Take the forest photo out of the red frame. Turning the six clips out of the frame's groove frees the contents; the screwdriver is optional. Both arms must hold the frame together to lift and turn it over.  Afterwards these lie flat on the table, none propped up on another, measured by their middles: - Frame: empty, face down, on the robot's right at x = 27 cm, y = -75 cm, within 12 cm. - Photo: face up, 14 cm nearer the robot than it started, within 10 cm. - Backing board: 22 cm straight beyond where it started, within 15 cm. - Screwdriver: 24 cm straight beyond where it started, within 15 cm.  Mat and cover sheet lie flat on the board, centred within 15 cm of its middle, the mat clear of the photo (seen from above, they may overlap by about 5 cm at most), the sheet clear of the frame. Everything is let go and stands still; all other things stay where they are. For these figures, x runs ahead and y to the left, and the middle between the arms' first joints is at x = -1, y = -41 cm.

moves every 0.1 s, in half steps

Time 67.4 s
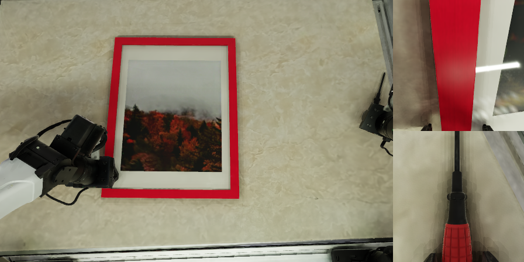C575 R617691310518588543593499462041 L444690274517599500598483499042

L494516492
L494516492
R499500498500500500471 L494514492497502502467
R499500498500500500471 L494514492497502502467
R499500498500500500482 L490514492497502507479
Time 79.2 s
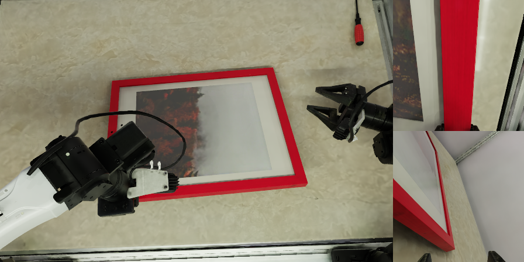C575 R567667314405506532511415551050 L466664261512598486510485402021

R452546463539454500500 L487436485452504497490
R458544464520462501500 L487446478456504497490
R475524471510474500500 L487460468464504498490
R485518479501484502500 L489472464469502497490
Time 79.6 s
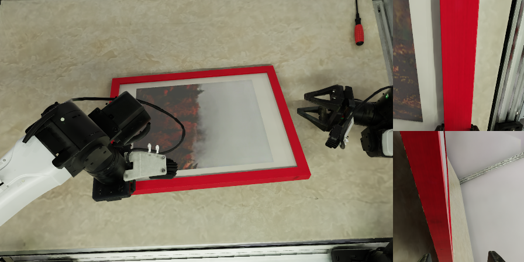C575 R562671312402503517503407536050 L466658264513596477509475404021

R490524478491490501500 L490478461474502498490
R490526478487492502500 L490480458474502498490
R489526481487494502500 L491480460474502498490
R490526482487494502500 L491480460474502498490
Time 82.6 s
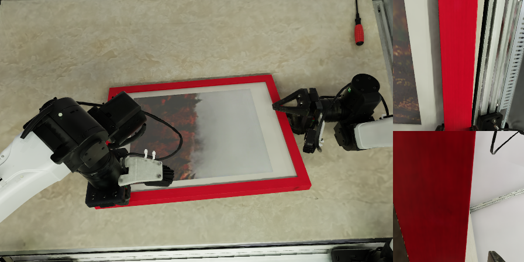C575 R544673306400503494495407536050 L464656259513593465508463407020

R496524501492498499500 L501500504
R498520501494500499460 L502500503
R500518503494500499460 L502500503
R500518503494500499474 L502500503
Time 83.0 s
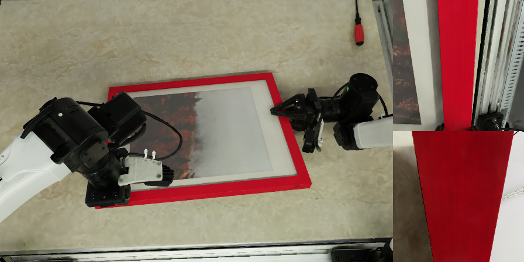C575 R544673306400503494495408538020 L464656259513593465508464407021

R500514503497500500491
R500514503497500500491 L502500503
R501512502497502500491
R500510500 L502500503502500499520
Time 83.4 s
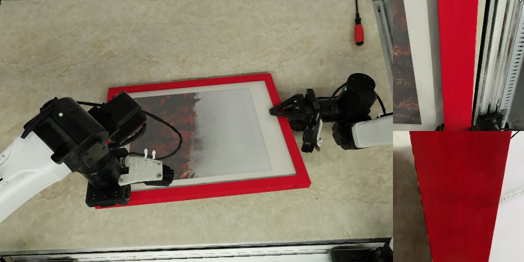C575 R544675306400503493495408539020 L464656259513593465509464407022

R500504500 L502500503502502499520
L501500502500502497517
hold
R501498502493502500490
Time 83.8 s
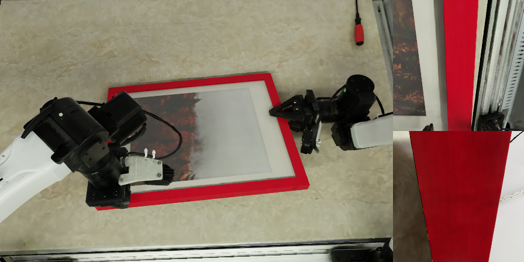C575 R544676306400503493495407536020 L464656259512593466509464407039

R501498502493502500490
R500498503494502499490 L492480506500500486500
L482460513499500474500
L454452518513486452510
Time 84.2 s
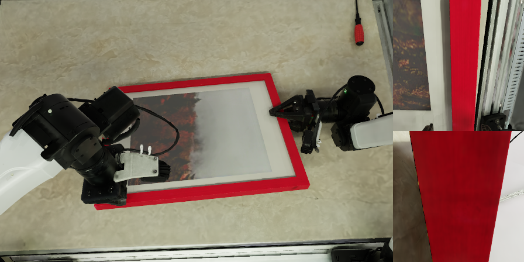C575 R544675306400503494495407537020 L463654262519593468509466406041

L430452515524472437510
L418468516541466425506
L430476532558468418500
L448494558574478421500
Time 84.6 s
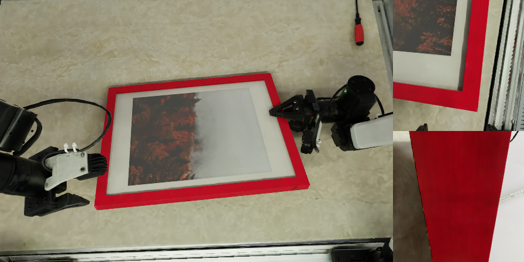C575 R544675306400503494495407537020 L446648263552585495522481404049

L457504579584484429500
L468510593595494441500
L471508601605502451500
L479506600607512464500
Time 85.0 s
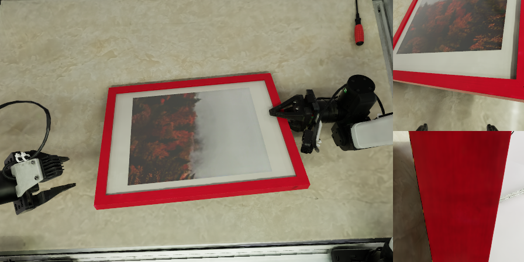C575 R544675306400503494495407537020 L436652273569564533533513407049

L483502597607518474500
L491498589602526482500
L493498581598528490500
L499500572593532494500
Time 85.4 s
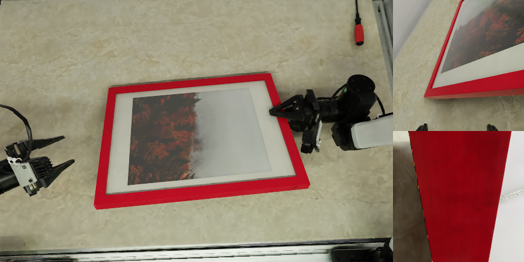C575 R544675306400503494495407537020 L433656285576541551530548417049

L500506563589532499500
L505506555589534501500
L508504546590536503500
L516508540588538504500
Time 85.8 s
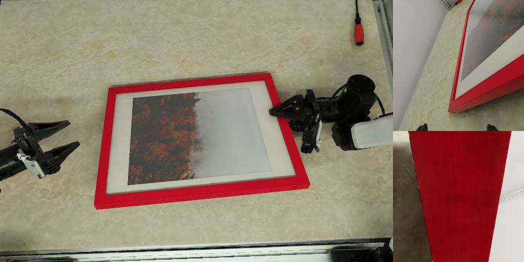C575 R544675306400503494495407537020 L433662295583524551520571433049

L520518532587540505500
L539540521568540504500
L555554515553540502500
L555542508540538501500
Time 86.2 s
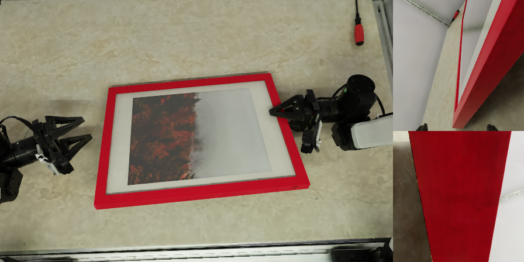C575 R544675306400503494495407537020 L437673299590514541510585448049

L545530498532536500500
L524510493523526498500
L513502491516518499500
L510504486508512497500
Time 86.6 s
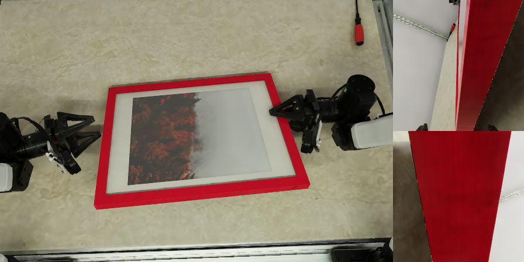C575 R544675306400503494495407537020 L440674300594511533505590456049

L509504484503510498500
L508506487502508499500
L508508487502506499500
L506508491
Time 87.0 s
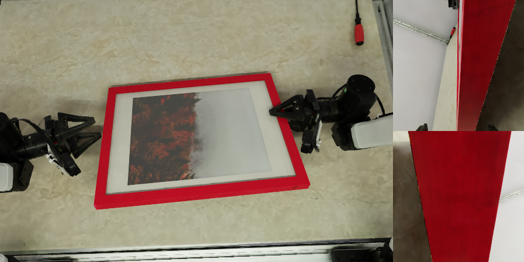C575 R544675306400503494495407537020 L441675299595510531504591458049

L504508492
L501504494
hold
hold
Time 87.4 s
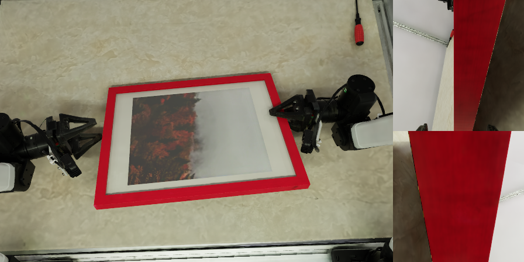C575 R544675306400503494495407537020 L441675299595509530504591458049

hold
hold
L521506495499512498500
L543510495500522497500
L561510496504532495500
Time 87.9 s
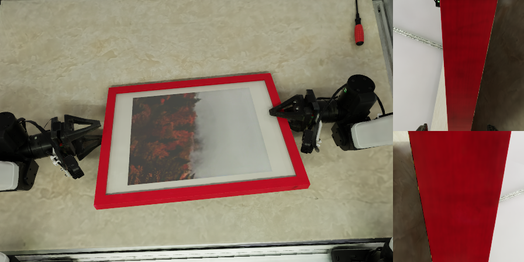C575 R544675306400503494495407537020 L445676298597508524502591458049

L568504504507534495500
L552496508507526495500
L537492508504518499500
L516496506500508500500
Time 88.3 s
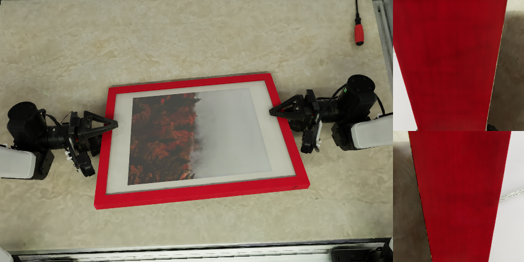C575 R544675306400503494495407537020 L454677298599506510498592461049

L506498505
L502498506497500500460
L502498506498500501460
L502498506498500501474
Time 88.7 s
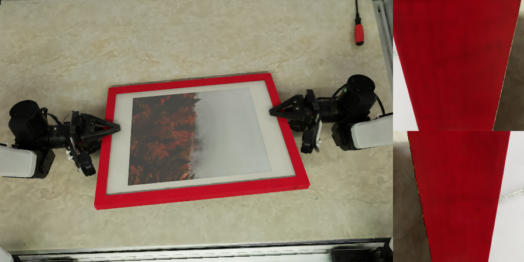C575 R544675306400503494495407537020 L454677298599506510498592461020

L502498506498500501489
L502498506500500500489
L501498504500500500489
R502472496493500500490 L502472503494500499490
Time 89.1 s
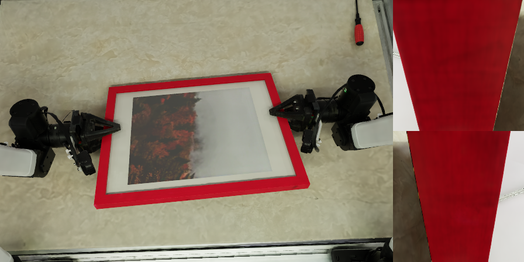C575 R544675307400503494495407538020 L454676298599506509498592460020

R503446491487500499490 L505446504487502499490
R506428484476502500490 L507428503476502497490
R506418481470502499490 L507420500469502497490
R507424478462502497490 L509426499461500496490
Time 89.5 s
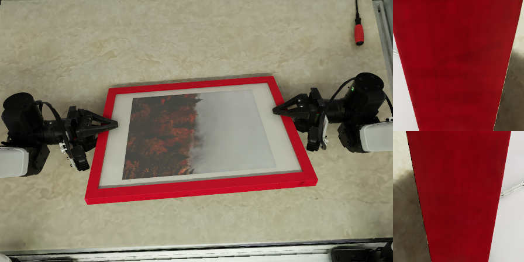C575 R544668305400504495494414551020 L454669298600506507498585447020

R507430478453502499490 L509432499452500494490
R508432473442504497490 L511434495441500495490
R509434472433504498490 L511434495431498495490
R510436469426504498490 L511434492423498498490
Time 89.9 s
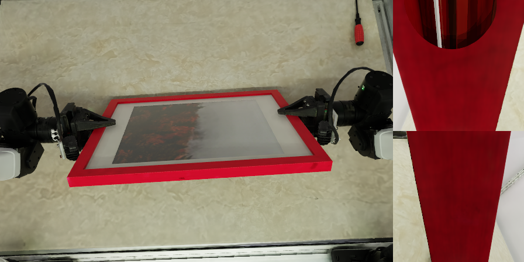C575 R545659301400505497495435575020 L455661296600506505500564423020

R510438469422504501490 L512436489419498496490
R509448467420504500490 L512446486414500496490
R509456467420504500490 L512452486414500496490
R505466469420504500490 L507462483414498496490
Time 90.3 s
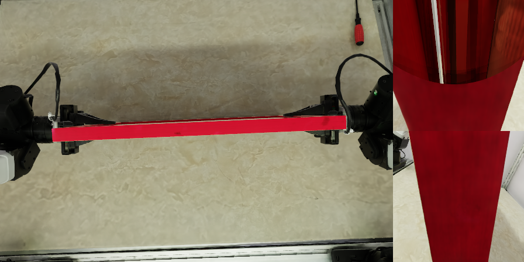C575 R546654298400505499498474597020 L456656295600506503501524403019

R504472471422502501490 L506464481416496498490
R501482470422502501490 L504474478416496498490
R501492470422500501490 L503482473417496500490
R501502470422500501490 L503492473418494498490
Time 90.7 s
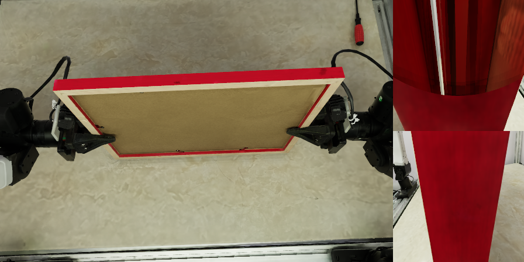C575 R547653294400506500501520598019 L457655291600507501503478402019

R499510471423502502490 L502500474418494498490
R499520471425502501490 L500510476421492499490
R500524476429502503490 L499516481426492498490
R499532481433502503490 L499526484428490499490
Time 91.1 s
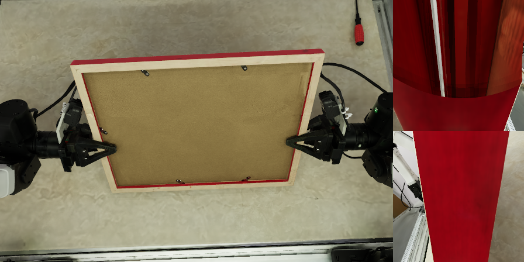C575 R547659289400506499503563578019 L457660286600508500505435424019

R500544483433504503490 L500538486430490498490
R499552481433504503490 L501550487430490498490
R499554484435504501490 L500552490433490498490
R498546487440506501490 L500542493436490499490
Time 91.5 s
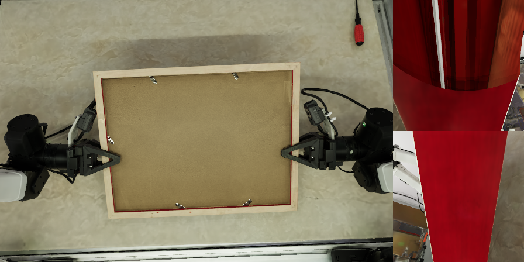C575 R547671284400506497504592540019 L457671281600507498506407463019

R499536491444506500490 L501532494440488501490
R500522493451508500490 L500518497447486501490
R499514496456508499490 L502508499452486502490
R499506498464510501490 L500504503461486503490
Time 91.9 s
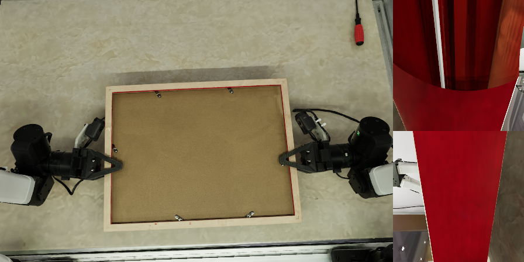C575 R547676280400505495505600504019 L457676277600506495506400498019

R500504503471510501490 L500500507468486503490
R499510506483510500490 L500508510478486503490
R500516507490508500490 L501516512485486503490
R500512510502508499490 L501514516498486504490
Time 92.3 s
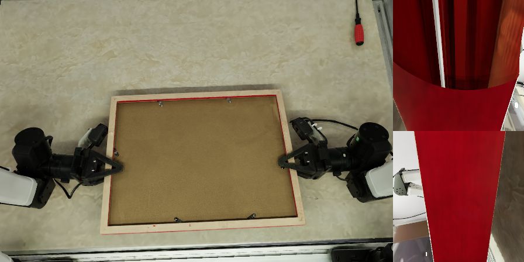C575 R547679278400505495506598484020 L457678276600505494506402519019

R499506513512508499490 L500508517507486503490
R500498514517508500490 L501498519515486504490
R500496514522508500490 L499498520518486505490
R500496514522508500490 L499498520518486505490
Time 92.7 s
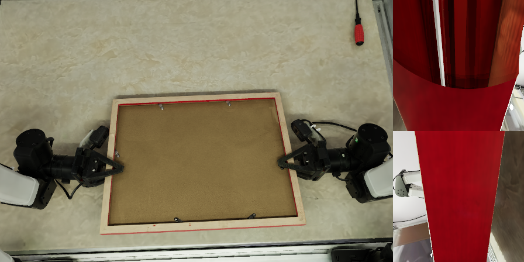C575 R547679278400505496506598480020 L457678275600505494506403522019

R499496513522506500490 L501498519518486505490
R499496513522506500490 L501496519518486505490
R499496513522506500490 L499496520517486503490
R499496513519506499490 L500496522515488504490
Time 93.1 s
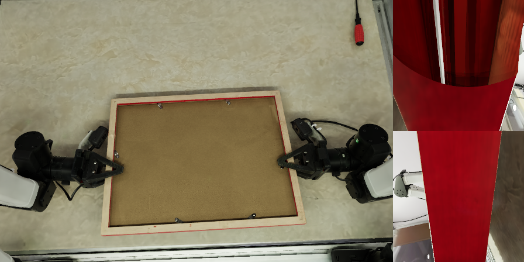C575 R547679279400506498506599484020 L457678275600506496506402518019

R499498508514504500490 L500498522511490502490
R500498500508500501490 L499500520507492503490
R501496494506496501490 L500500517504492502490
R500498490502492503490 L499502513498494501490
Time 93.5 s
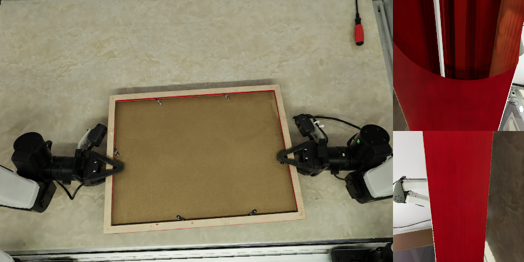C575 R547679282400507503507599489020 L457678276600507499507401513019

R500496486500490503490 L498500511
R500496486500492503490 L497502509
R500496486497492502490 L499502506
R500496486498492504490 L498502504
